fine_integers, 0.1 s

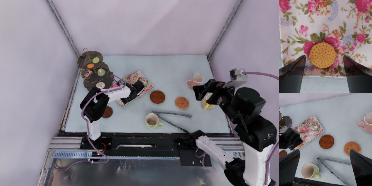R 156 -258 428, 94 20 -26, 12 -94 -31, 84. L 321 125 30, 48 37 -79, 61 -79 0, 64. Camera -176 9 951, 51 2 -86, 1 -100 -2
15578,-25806,42765,-22661,1256,-16712,8380,32129,12463,2997,-26434,-8927,-9011,6366

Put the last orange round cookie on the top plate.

15578,-25795,42779,-22653,1249,-16713,8380,31823,12693,2087,-26533,-8577,-8923,6298
